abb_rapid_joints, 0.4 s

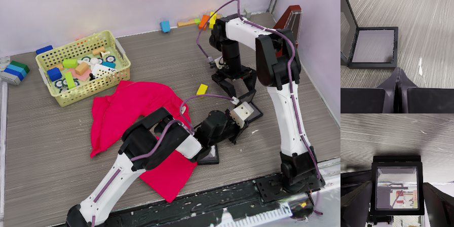R joints 8 137 111 -89 4 -7, 323 -274 50, -41 -12 -90, 28 -96 0, 68. L joints -66 140 73 54 6 2, 226 -255 17, 29 -93 -21, -96 -29 0, 0. Camera -232 131 943, 52 -14 -84, -26 -97 0
T_ROB_R: MoveAbsJ [8.1,137.3,110.9,-89.2,3.9,-7.0], vmax, fine, tool0;
T_ROB_R: g_MoveTo 68.1;
T_ROB_L: MoveAbsJ [-66.3,139.5,73.1,54.4,6.5,1.8], vmax, fine, tool0;
T_ROB_L: g_MoveTo 0.0;

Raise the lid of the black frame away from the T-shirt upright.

T_ROB_R: MoveAbsJ [8.3,138.2,111.0,-92.4,5.2,-7.4], vmax, fine, tool0;
T_ROB_R: g_MoveTo 57.9;
T_ROB_L: MoveAbsJ [-65.9,134.4,67.0,53.0,6.0,1.9], vmax, fine, tool0;
